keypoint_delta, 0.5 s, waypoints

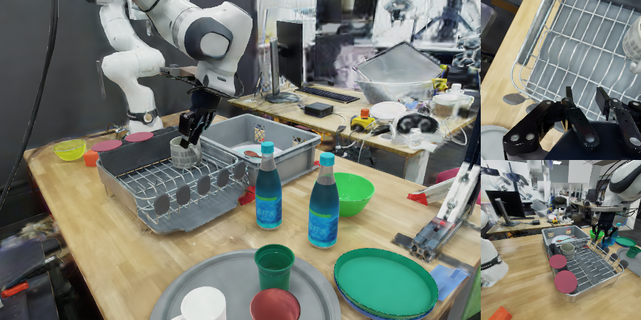R -153 306 786, -44 90 5, 42 16 89, 38. Camera 515, -2 42 91, 100 6 0

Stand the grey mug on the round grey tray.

R388484663605530476598518480
